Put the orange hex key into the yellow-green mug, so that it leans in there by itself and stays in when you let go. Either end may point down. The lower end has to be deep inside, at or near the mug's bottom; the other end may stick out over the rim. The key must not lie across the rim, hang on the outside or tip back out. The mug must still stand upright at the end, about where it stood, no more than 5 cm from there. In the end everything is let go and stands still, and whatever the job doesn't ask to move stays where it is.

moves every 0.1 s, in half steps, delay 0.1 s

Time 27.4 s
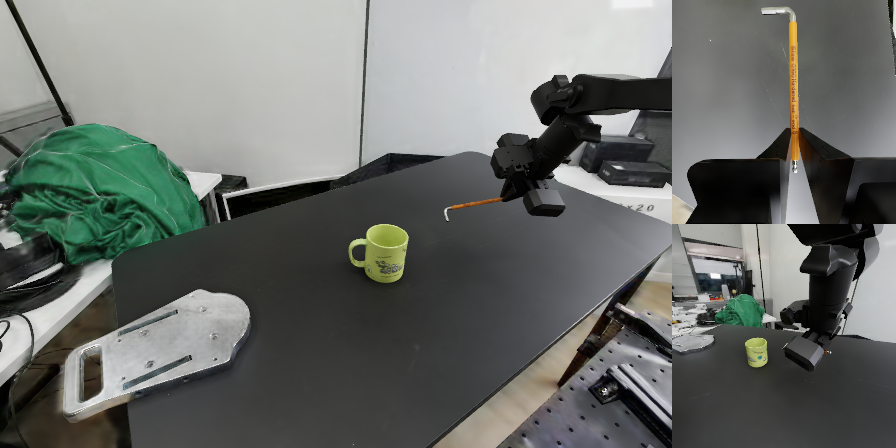C534 R587585401484591539493459591005

R476486498507484490495
R477486497507486490495
R477484497509486489495
R475484497509484489495
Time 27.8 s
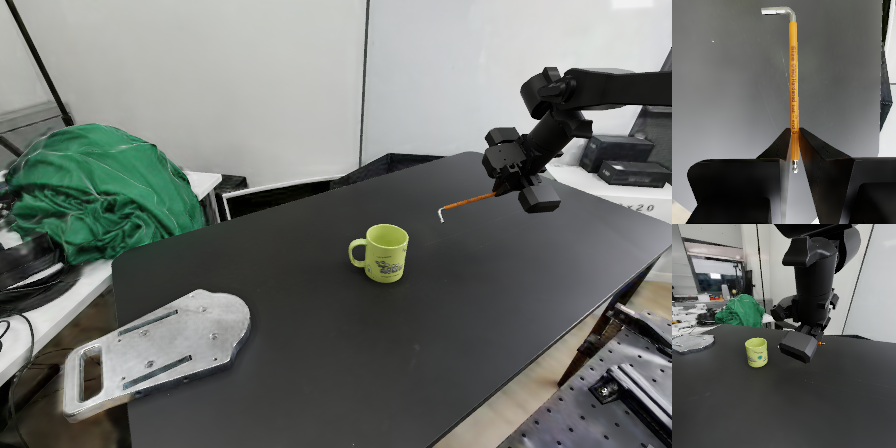C534 R583582401486589543481455587005

R477484500507484490495
R477486500507486490495
R476486498510486490495
R475486497510484490495
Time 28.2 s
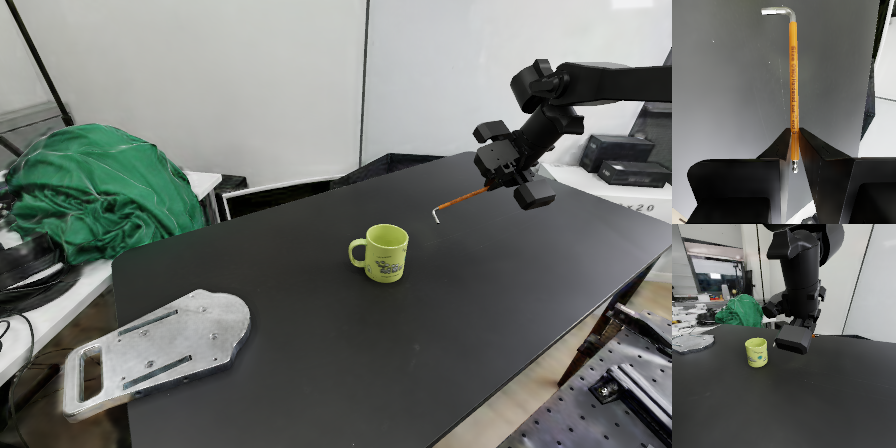C534 R578579400487588547468452582005

R476488498507484490495
R476488498507486490495
R475486500509486489495
R476486498509486489495
